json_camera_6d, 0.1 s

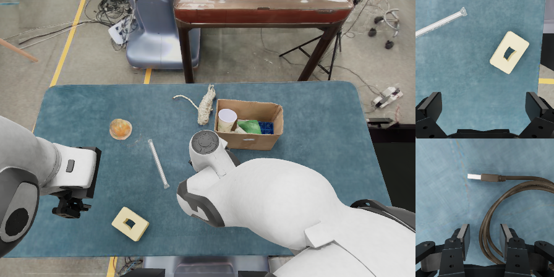R -4 133 855, 1 38 92, 86 46 -20, 32. L -284 116 544, 0 38 92, 0 92 -38, 85. Camera 863, -1 -39 -92
{"right": {"position": [-0.004, 0.133, 0.855], "rotation": [0.505, -0.799, 0.326, 0.863, 0.464, -0.199], "gripper": 0.032}, "left": {"position": [-0.284, 0.116, 0.544], "rotation": [1.000, -0.004, 0.000, 0.003, 0.924, -0.381], "gripper": 0.085}}

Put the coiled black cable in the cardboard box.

{"right": {"position": [-0.004, 0.133, 0.857], "rotation": [0.505, -0.800, 0.324, 0.863, 0.464, -0.199], "gripper": 0.032}, "left": {"position": [-0.284, 0.116, 0.544], "rotation": [1.000, -0.004, 0.000, 0.003, 0.924, -0.381], "gripper": 0.085}}
